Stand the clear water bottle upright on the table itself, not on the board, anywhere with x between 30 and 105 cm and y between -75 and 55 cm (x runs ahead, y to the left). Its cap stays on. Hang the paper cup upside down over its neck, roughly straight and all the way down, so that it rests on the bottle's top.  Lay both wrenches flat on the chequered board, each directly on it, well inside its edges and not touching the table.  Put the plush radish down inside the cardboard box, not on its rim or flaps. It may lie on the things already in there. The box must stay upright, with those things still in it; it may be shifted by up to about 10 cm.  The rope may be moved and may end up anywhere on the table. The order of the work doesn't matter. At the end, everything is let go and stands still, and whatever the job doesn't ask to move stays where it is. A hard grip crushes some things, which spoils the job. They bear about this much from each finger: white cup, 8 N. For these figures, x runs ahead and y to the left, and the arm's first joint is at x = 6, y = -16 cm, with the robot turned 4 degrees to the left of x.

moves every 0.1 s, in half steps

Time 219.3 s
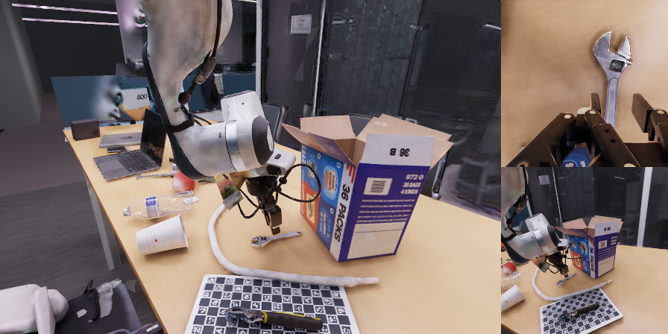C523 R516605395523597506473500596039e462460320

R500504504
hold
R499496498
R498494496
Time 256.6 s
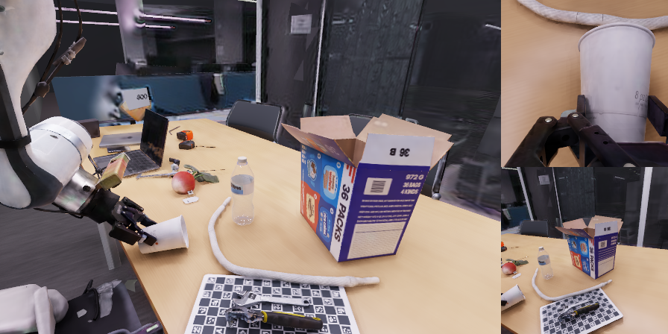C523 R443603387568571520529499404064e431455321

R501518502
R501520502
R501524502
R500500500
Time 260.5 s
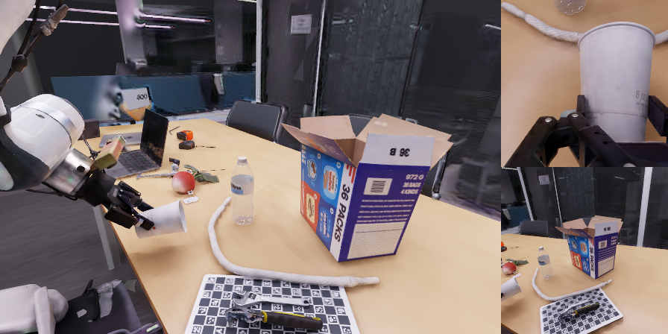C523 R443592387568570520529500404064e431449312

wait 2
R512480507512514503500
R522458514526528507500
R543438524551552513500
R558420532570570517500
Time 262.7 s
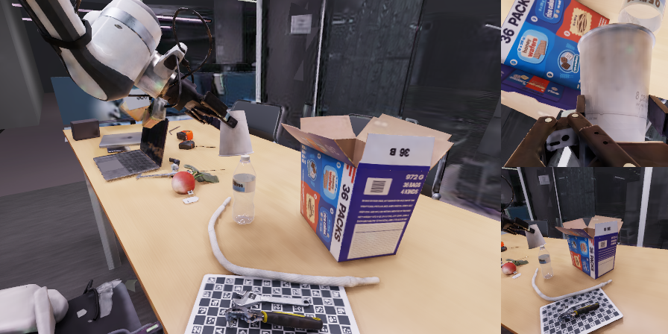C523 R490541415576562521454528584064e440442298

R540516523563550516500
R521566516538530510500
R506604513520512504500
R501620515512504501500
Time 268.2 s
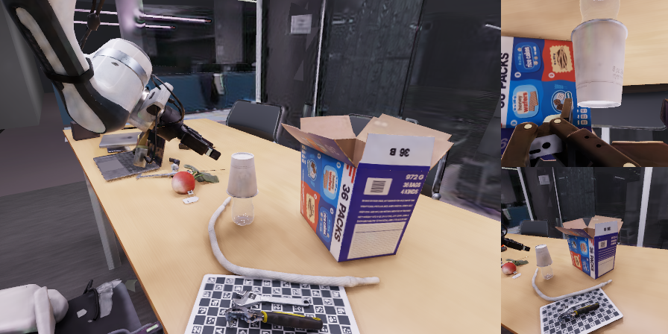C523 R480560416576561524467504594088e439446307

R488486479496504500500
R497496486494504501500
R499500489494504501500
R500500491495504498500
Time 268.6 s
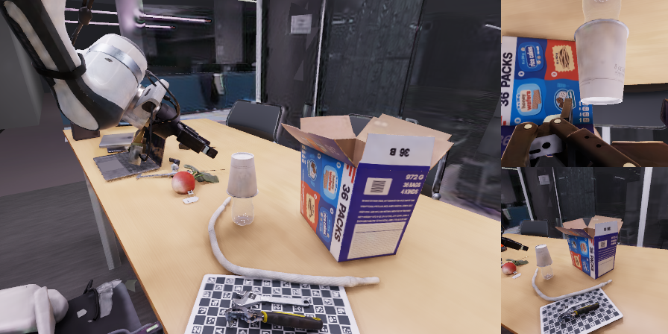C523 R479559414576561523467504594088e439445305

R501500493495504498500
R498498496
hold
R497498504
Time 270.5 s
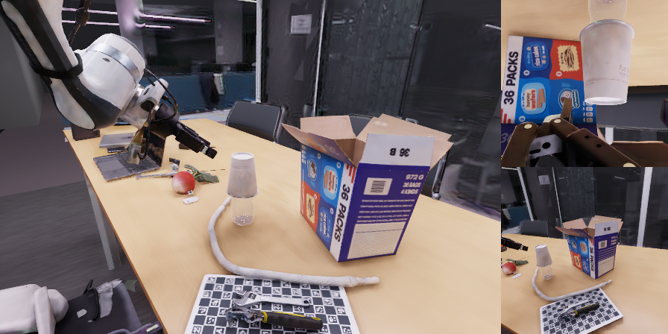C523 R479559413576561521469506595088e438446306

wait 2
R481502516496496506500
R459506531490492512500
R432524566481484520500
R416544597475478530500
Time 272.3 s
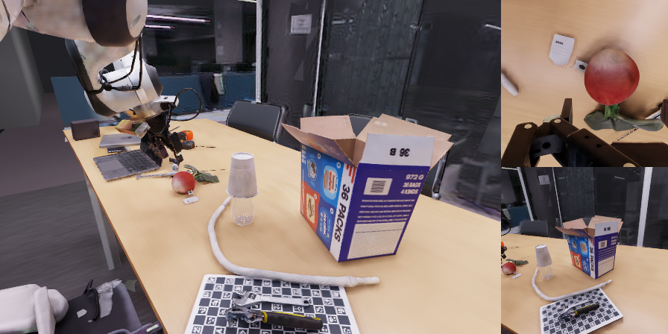C523 R437585462523596513426509567088e442481342

R503502516
R504494509
R505492506
R506494504
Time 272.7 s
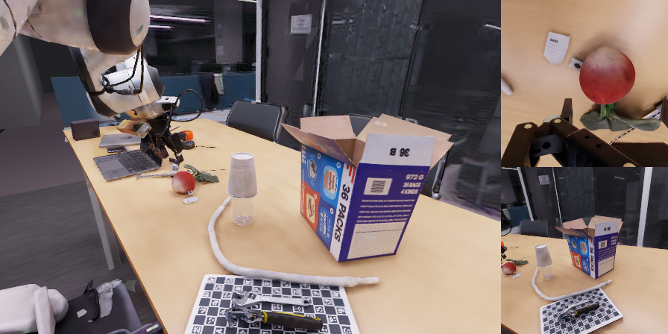C523 R436585463522597513426508567088e443483343

R505496502
R504500500
hold
hold
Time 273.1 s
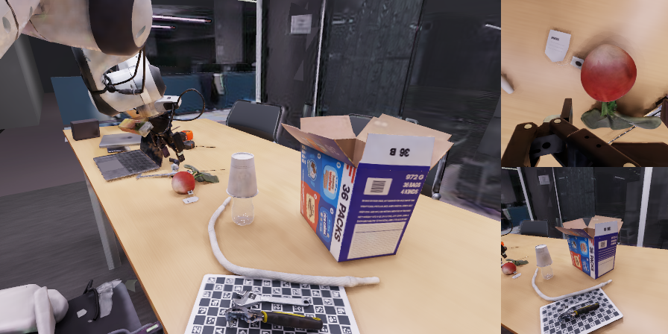C523 R437585463522597513426508567088e443483343

hold
hold
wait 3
R503528507501506497500
R508558512501512497500
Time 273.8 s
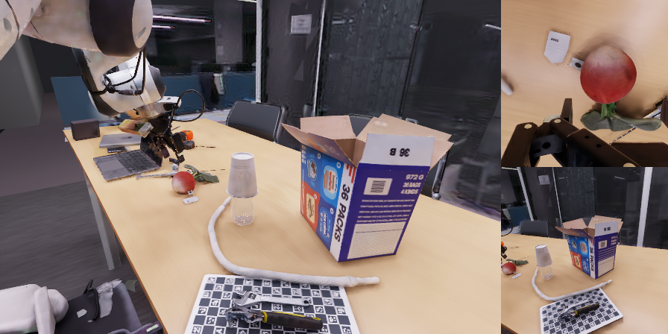C523 R437586463522597513426508567088e443484343

R512586516501512497500
R519604520501514497500
R519598524504510498500
R518586529505508497500
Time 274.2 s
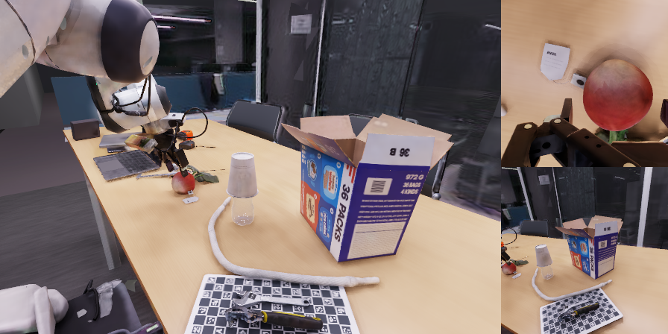C523 R439600463522597509428509569088e443492346

R514564529507506497500
R510544526507504497500
R507528523509504496500
R506518522507504497500
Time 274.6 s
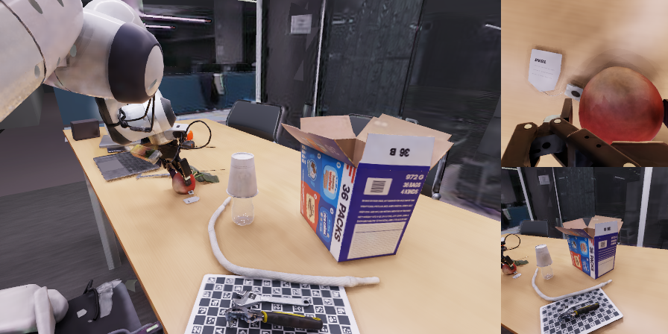C523 R441608465521597509429509570088e443499348

R506510517506502495500
R505508515506502495500
R504506513506502495500
R503504512506502495500
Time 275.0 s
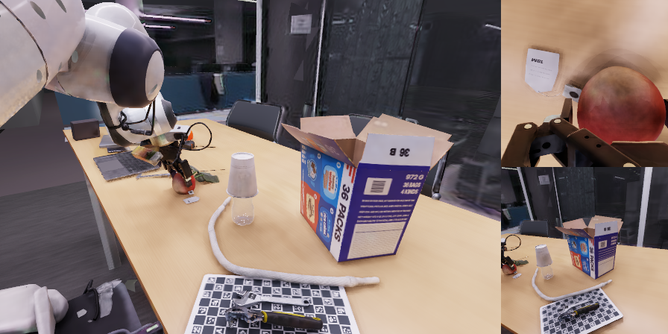C523 R441609465521597509429508570088e443500349

R503502512506502495460
R503500512506502495460
R503500512506502495460
R503502512506502495460
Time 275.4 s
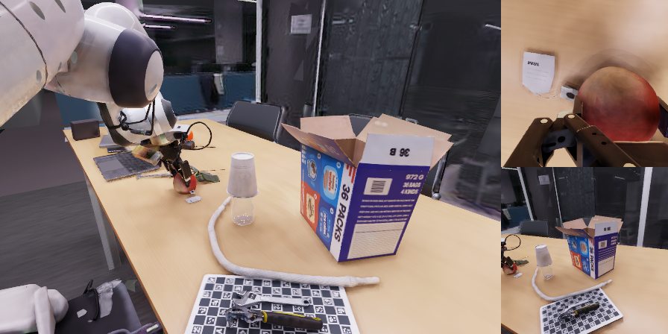C523 R441608466522597510429508570070e443500349

R503506507505502496460
R502504504503502496460
R501504502502502499460
hold
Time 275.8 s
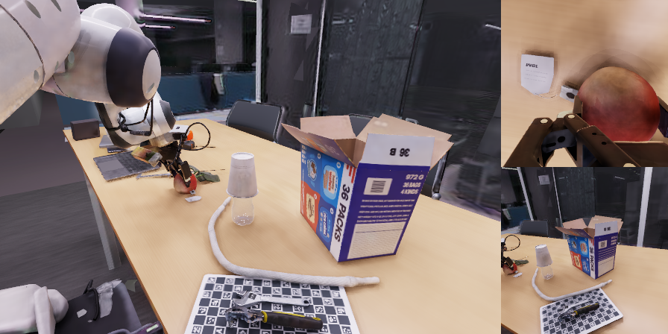C523 R441609467523597511430508571070e442501349

hold
hold
hold
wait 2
R499472498
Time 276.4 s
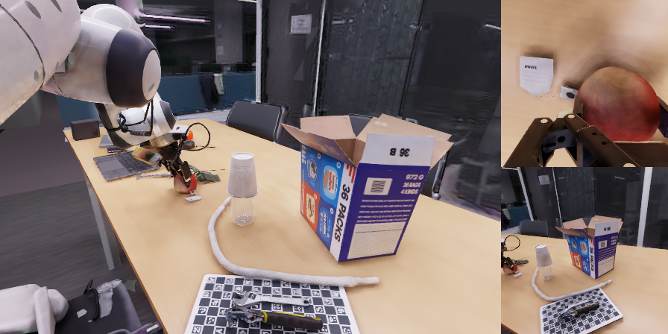C523 R441609467523597512430508571070e442501349

R496444495
R495428494
R491416491
R493430486
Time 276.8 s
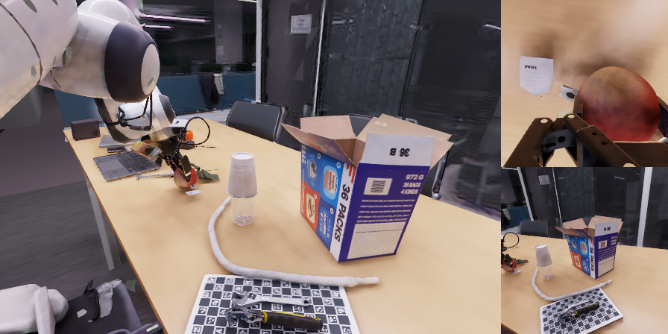C523 R441603469524596514430506572070e442499349

R493450477
R494468474494500501490
R495480471492500502490
R495480471492500502490
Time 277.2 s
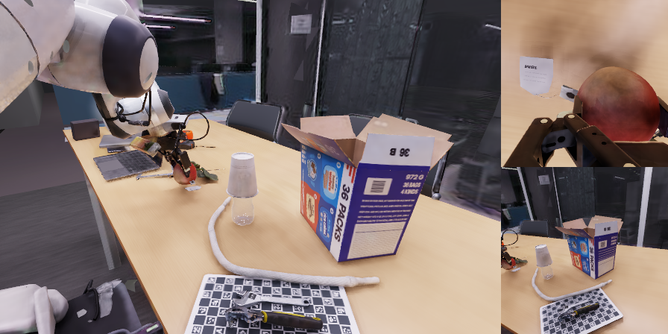C523 R441600470524596514431506572070e442497348

R493480472494500501490
R495480476494500501490
R495484480
R497490486
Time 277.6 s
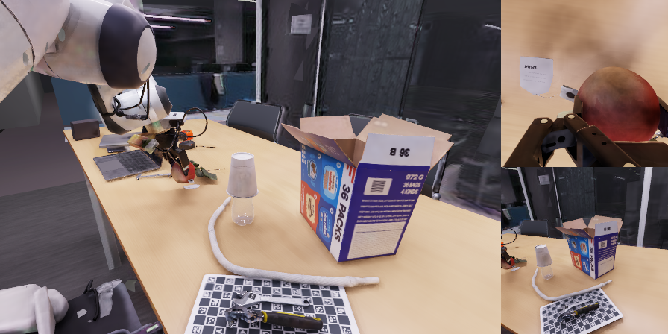C523 R441598467524596512431508572070e441494347

R498498492
R499504498
R501506502
R500506504
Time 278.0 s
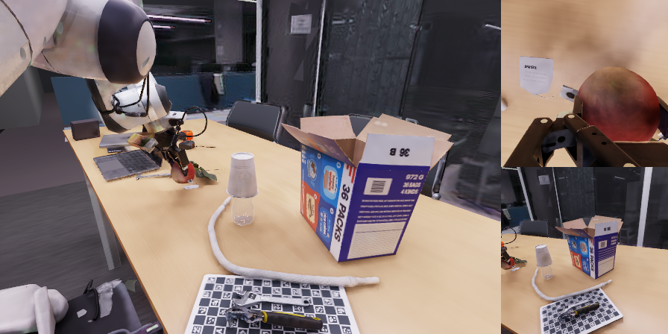C523 R441597465524596511431509572070e442492347

R499504507
R497502508
R497502508
R497502508
R499502507
R500502509
R500502509
R500502509
R500502509
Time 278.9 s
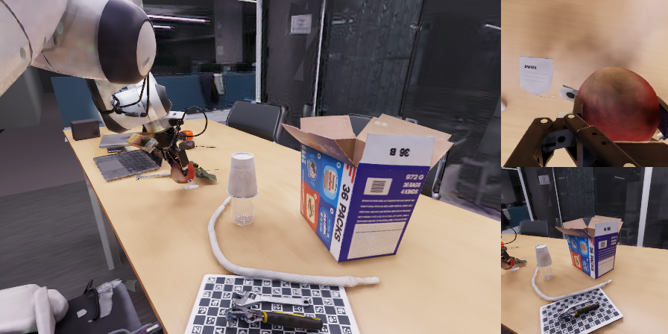C523 R441597466524597511431509571070e442493347

R499502507
R500504504
R499504503
hold
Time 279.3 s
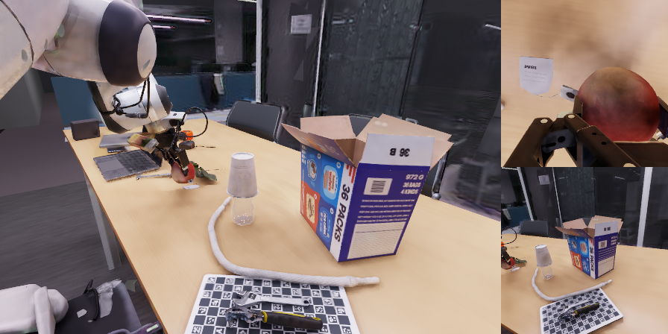C523 R441598466523597512431508571070e442493347

hold
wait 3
R520474499502502499490
R539448499504506498490
R583414497508516498490
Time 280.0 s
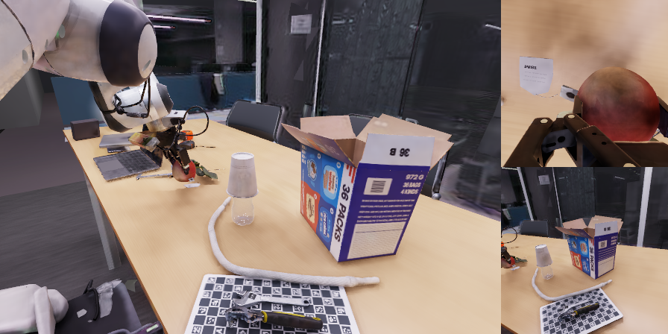C523 R442595468524596513431507572070e443492346

R620388491512524497490
R644370481513530498490
R651368467513536498490
R645368454513540500490
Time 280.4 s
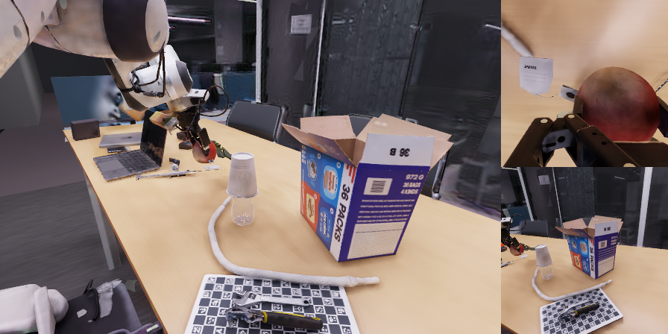C523 R463577470526595517441501581070e449485343

R636372445512544501490
R628372438512548501490
R624372431511552504490
R621372423511556504490
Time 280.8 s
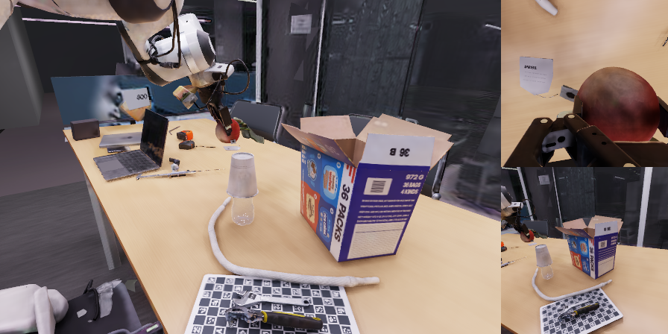C523 R484558467528594520459493591070e454475336

R619370420510560506490
R615370415511564508490
R609370414509566509490
R608372412512570510490
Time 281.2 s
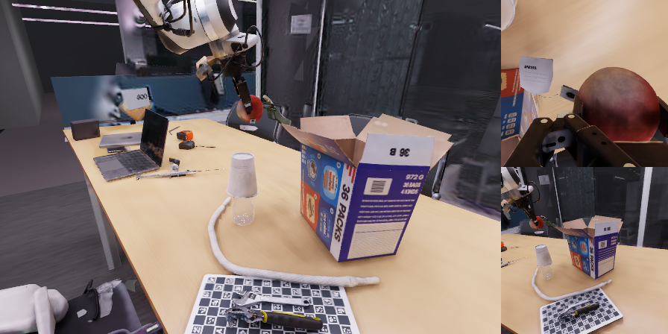C523 R502538459530594518487485598070e457468330

R608376412512574512490
R612394410516582514490
R617410407519588517490
R621440406526596521490
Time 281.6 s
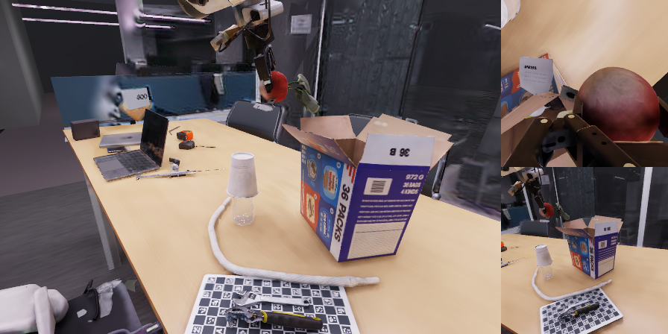C523 R520522448529594516526476594070e460463324

R622460403528600522490
R619488402530602525490
R614506400531604527490
R608528401532604529490
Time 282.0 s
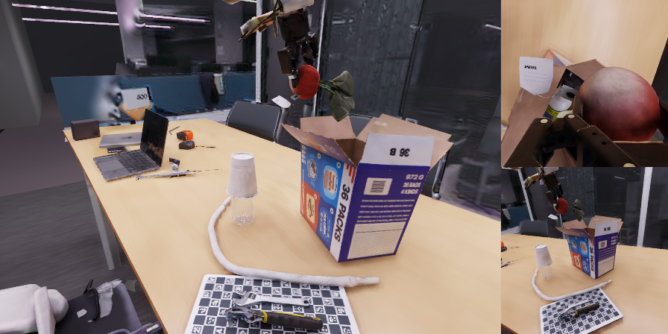C523 R540519437526595518569469565070e465461320

R603542401533604531490
R597556402534602533490
R591564403532600533490
R585572405530598534490
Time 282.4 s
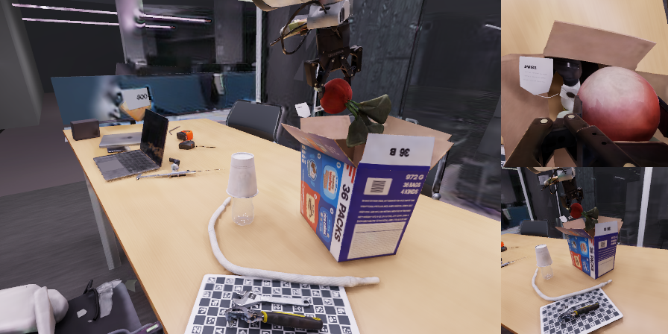C523 R558527425520595522595475520070e470460316

R580576408531596536490
R563590423526584532490
R551604435520570528490
R526614456511550519490
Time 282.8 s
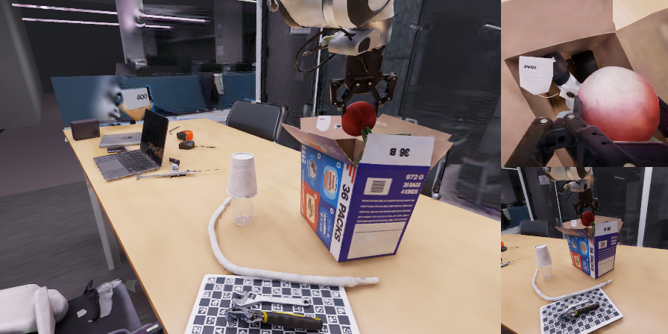C523 R569539415515595528598490481070e475461314

R509620473506532513490
R497618486503520507490
R493614490503514505490
R491606491502512504490
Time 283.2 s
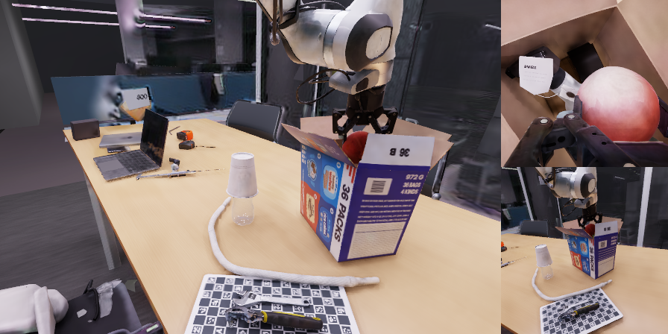C523 R571557413515595528596493473070e477465316

R489600492502508504490
R489580492501508502490
R489564492501506502490
R490542494
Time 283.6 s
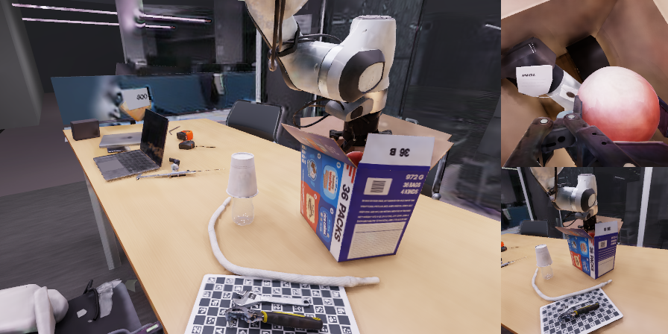C523 R571569413515595528596493471070e479469319

R490530494
R490518494
R489514492
R489512492
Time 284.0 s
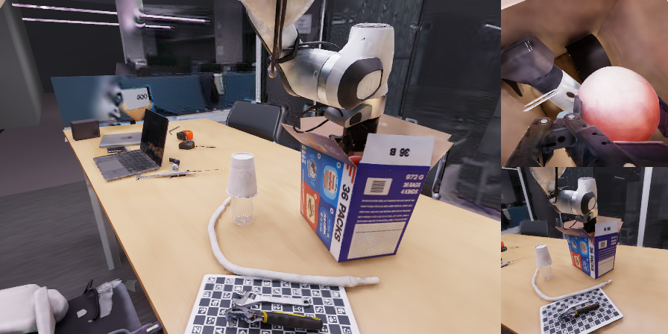C523 R571572413515595528595493471070e480470319

R489512492
R489512492
R489510492
R489510492502504504518
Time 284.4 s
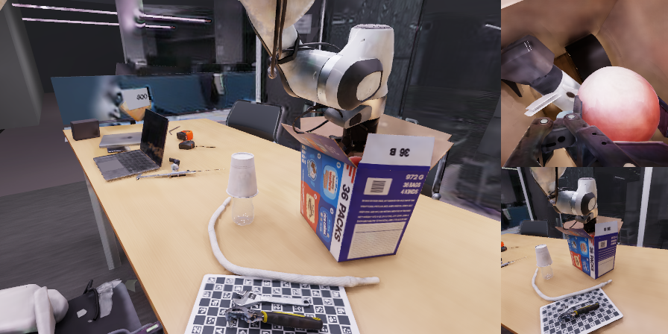C523 R571572413515595528595493471070e480470319

R488510490502504504518
R489508492501502502518
R491504491501502502513
R495498494
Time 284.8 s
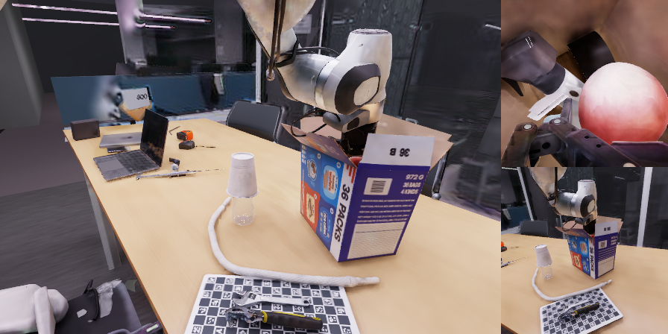C523 R570574413515595528595494470088e480470319

R497494495
R497492495
R497492495
R496492497
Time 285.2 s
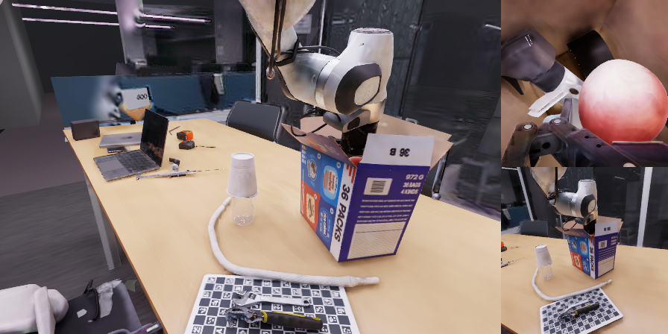C523 R570574412515595529595494470088e480469319

R497496499
hold
hold
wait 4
R500464500
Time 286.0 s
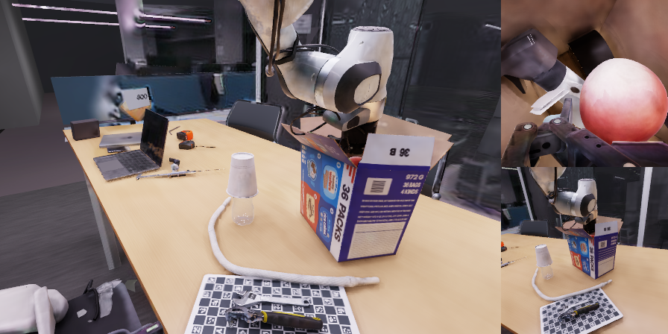C523 R569573412515595529595495469088e479468318

R500428500
R500370500
R502326499
R505306496
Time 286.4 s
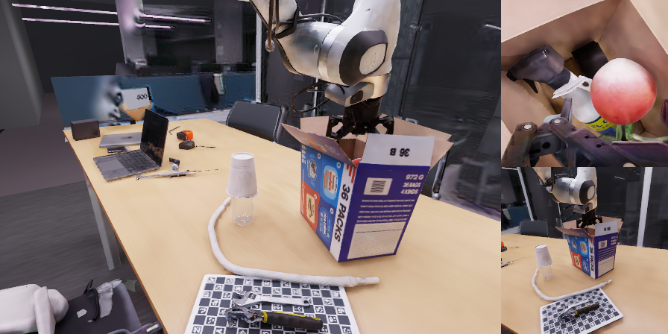C523 R569556413514594531595496469088e477464315

R505306493
R505350493494500496500
R507392497494500496500
R510446497492500497500
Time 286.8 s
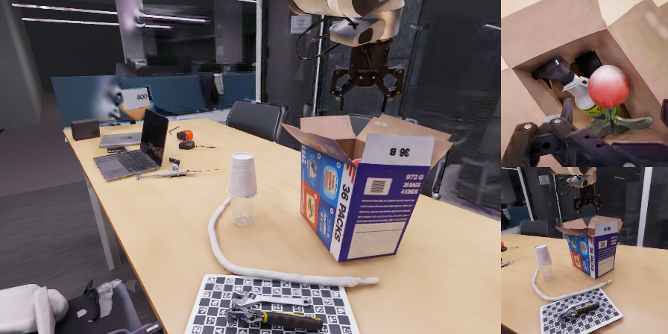C523 R568532412513594532595497470088e473457310

R513482500492500497500
R515502499492500497500
R516506501493502495500
R517506503493502495500
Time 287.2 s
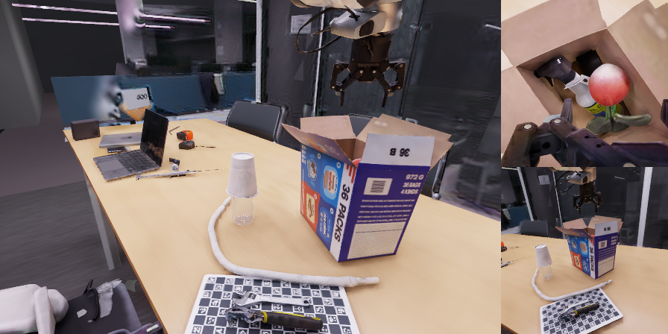C523 R568530412513594531595497470088e473457310

R517506503493500495500
R514504506
R512502505
R509500505
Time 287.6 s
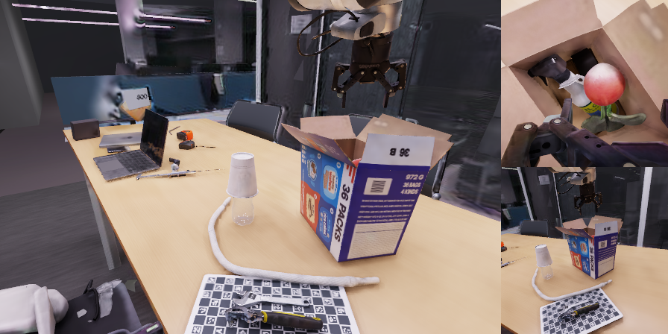C523 R569531412515595528595494470088e473459311

R505500502
hold
hold
hold
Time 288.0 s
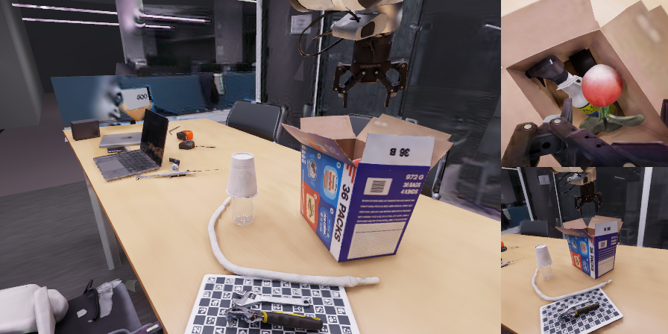C523 R570531412515595528595494470088e473459312

R496498497
hold
hold
hold
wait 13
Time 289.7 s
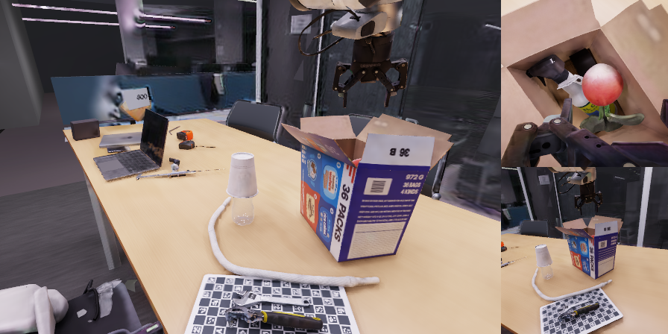C523 R570531412515595528595494470088e473459312

hold
hold
hold
hold
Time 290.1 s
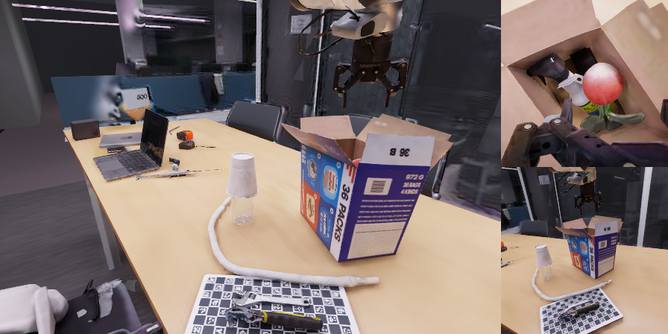C523 R570531412515595528595494470088e473459312

hold
hold
hold
hold
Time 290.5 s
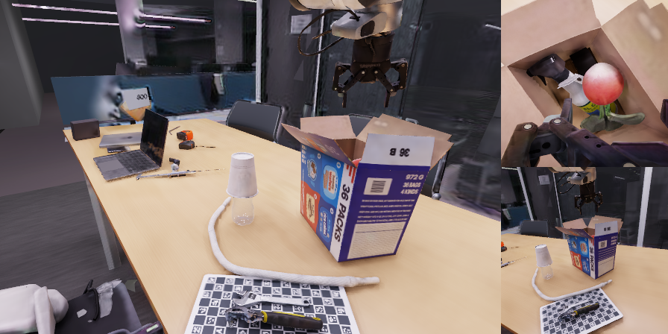C523 R569531412514595528595494470088e473459312

hold
hold
hold
hold
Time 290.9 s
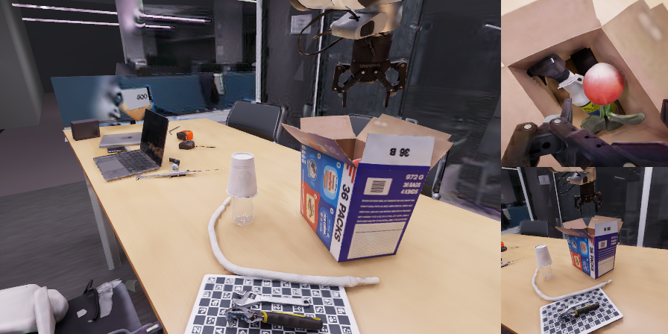C523 R569531412514595528595494470088e473459312

hold
hold
hold
hold
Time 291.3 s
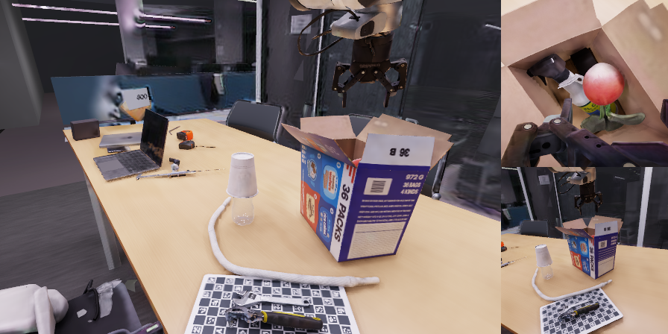C523 R569531412514595528595494470088e473459312

done
